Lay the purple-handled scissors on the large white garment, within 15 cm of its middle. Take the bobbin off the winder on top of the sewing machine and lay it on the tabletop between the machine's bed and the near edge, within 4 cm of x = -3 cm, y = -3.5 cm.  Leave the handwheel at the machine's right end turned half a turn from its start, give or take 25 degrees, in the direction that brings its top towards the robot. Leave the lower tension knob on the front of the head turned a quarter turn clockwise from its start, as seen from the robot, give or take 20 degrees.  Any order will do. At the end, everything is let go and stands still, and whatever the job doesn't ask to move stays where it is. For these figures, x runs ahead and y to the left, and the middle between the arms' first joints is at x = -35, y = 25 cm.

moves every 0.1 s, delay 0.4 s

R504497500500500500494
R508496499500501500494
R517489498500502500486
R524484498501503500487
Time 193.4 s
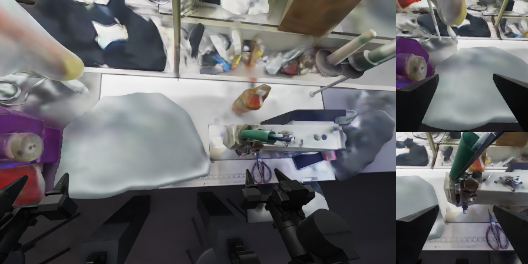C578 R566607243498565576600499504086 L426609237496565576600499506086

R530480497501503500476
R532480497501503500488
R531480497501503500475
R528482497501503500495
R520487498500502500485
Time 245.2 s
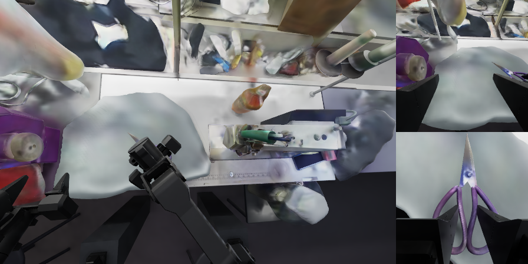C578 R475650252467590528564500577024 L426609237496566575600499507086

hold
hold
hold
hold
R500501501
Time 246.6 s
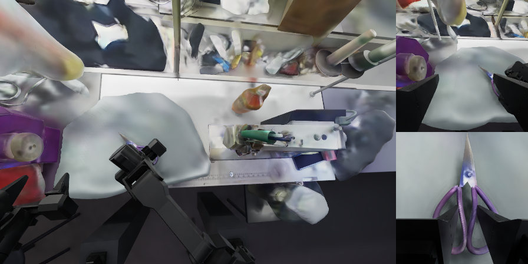C578 R465660252468589531569499573024 L426609237496566575600499507086

R500506499
R500505499
R500504500
R500504500
R500505500
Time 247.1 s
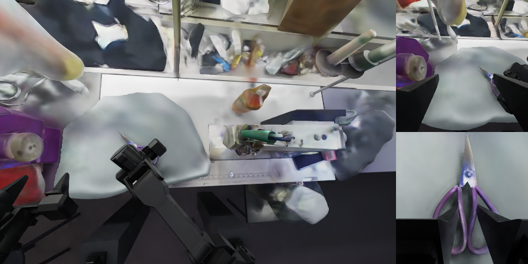C578 R464662252467589531569499573024 L426609237496566575600499507086

R500506500
R500505499
R500500500
R500500500
hold
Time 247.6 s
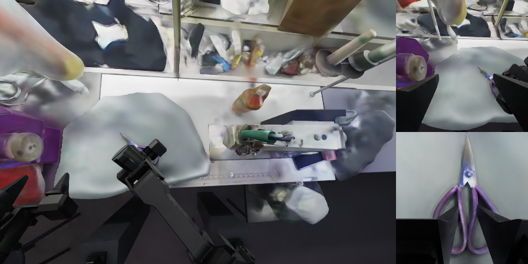C578 R464663252467589531569499573024 L426609237496566575600499507086

R499502499
hold
hold
R500501499500500500514
R500500500500500500508
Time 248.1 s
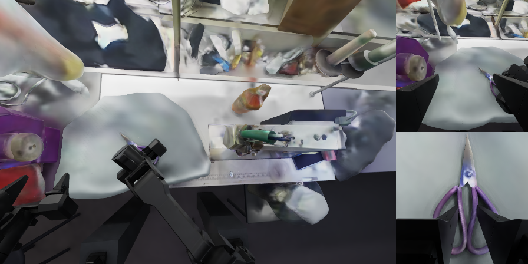C578 R464663252467589531569499573024 L426609237496566575600499507086

R501500500500500500505
R500500500500500500495
hold
hold
hold
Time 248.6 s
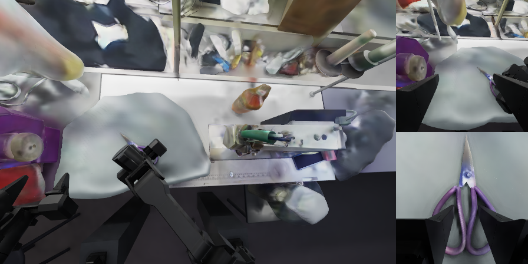C578 R464664252467589532569499573033 L426609237496566575600499507086

hold
R500499500500500500509
R500499500500500501509
R500498499500500500505
R501495499
R502486497
R505480496
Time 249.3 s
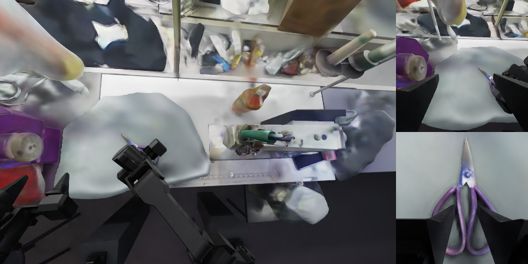C578 R465664252467589532569499573039 L426609237496566575600499507086

R510472491
R513467487
R515466484
R516467484
R513476488
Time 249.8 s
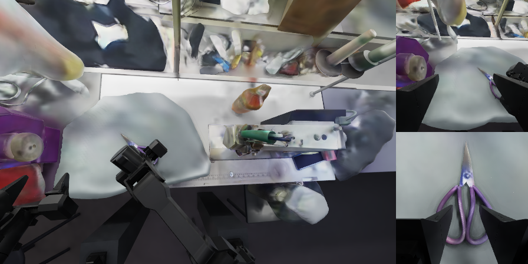C578 R466658251468589531569499573041 L426609237496566575600499507086

R508483491
R504493496
R501497499
hold
hold
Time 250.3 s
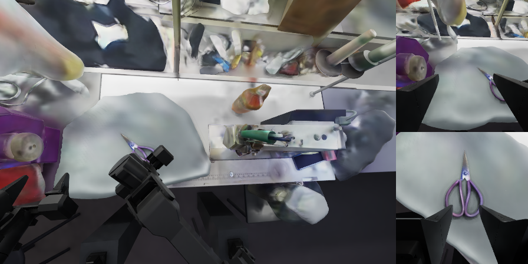C578 R472643244467589532569499573041 L426609237496566575600499507086

hold
hold
hold
hold
hold
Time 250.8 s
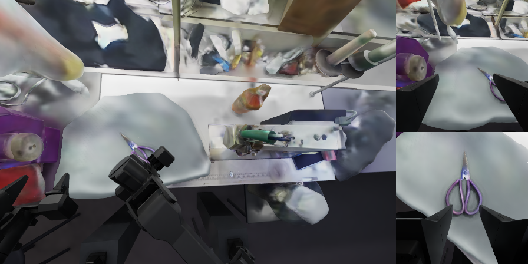C578 R473641244467589532569499573041 L426609237496566575600499507086

hold
hold
hold
hold
hold
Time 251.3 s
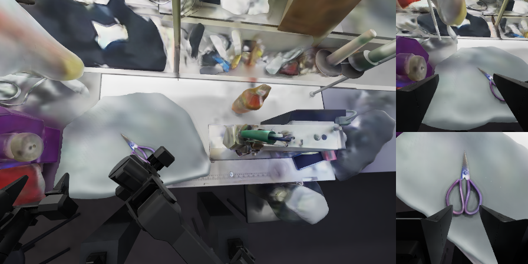C578 R473641244467589532569499573041 L426609237496566575600499507086

hold
hold
hold
hold
hold
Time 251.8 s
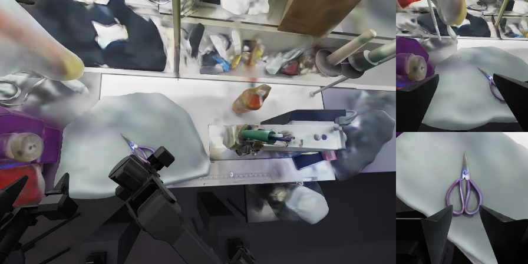C578 R473641244467589532569499573041 L426609237496566575600499507086

done
